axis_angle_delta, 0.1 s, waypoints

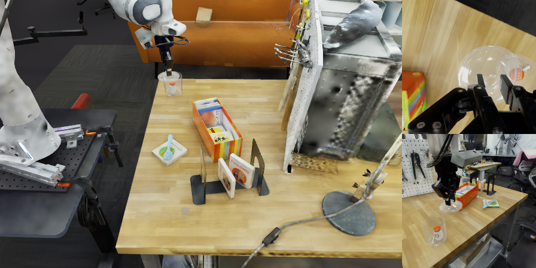R 421 362 164, 2 -2 -100, -38 93 -2, 26. Camera 595 -657 724, -2 74 -67, 100 3 0

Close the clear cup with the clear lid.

position: 0.4 5.7 -0.5; rotation: 0.08 0.12 0.99 9.1; gripper: 0.0
